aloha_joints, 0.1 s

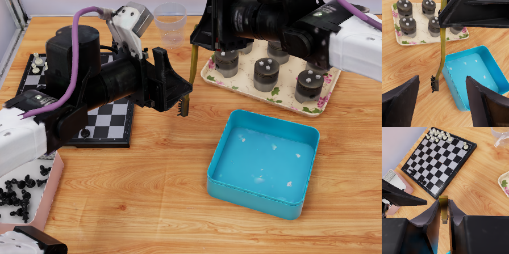R joints 42 93 81 -9 -9 20, 349 54 269, 59 73 -36, 63 -69 -37, 11. L joints -25 59 40 4 18 -8, 292 100 222, 69 -68 -26, -64 -74 23, 65. Camera -245 9 765, 62 8 -78, 6 -100 -5
[-0.442, 1.029, 0.694, 0.067, 0.317, -0.144, 0.76, 0.725, 1.630, 1.417, -0.158, -0.160, 0.348, 0.13]

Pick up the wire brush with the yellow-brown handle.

[-0.455, 1.070, 0.717, 0.103, 0.304, -0.144, 0.74, 0.725, 1.634, 1.416, -0.166, -0.156, 0.347, 0.00]
